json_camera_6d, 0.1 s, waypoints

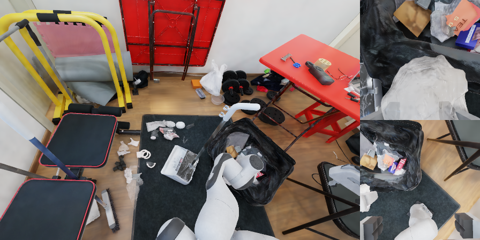R 628 275 540, -13 58 80, 76 58 -30, 78. L 329 319 900, -7 45 89, 82 53 -21, 40. Camera 1203, 13 -58 -80
{"right": {"position": [0.628, 0.275, 0.540], "rotation": [0.638, -0.569, 0.518, 0.759, 0.579, -0.298], "gripper": 0.078}, "left": {"position": [0.329, 0.319, 0.900], "rotation": [0.569, -0.716, 0.405, 0.820, 0.533, -0.209], "gripper": 0.040}}

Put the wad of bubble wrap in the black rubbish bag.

{"right": {"position": [0.628, 0.275, 0.539], "rotation": [0.635, -0.569, 0.523, 0.762, 0.575, -0.298], "gripper": 0.078}, "left": {"position": [0.419, 0.271, 0.937], "rotation": [0.680, -0.665, 0.310, 0.733, 0.613, -0.295], "gripper": 0.036}}
